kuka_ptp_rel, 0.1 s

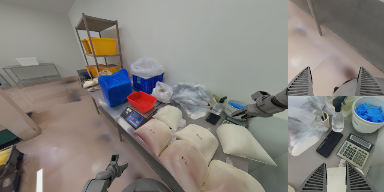R joints -62 -83 34 -79 100 -78 -22, 487 -659 197, 48 -17 -86, -34 -94 -1, 50. L joints 84 0 0 -113 0 48 0, 344 232 -226, 51 1 -86, 0 -100 -1, 119. Base. Camera 50 25 623, 86 1 -51, 1 -100 0

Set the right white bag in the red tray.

R: GRIP(50.6)
SET_base({forward -1.7, left -3.2, turn_left 0.01})
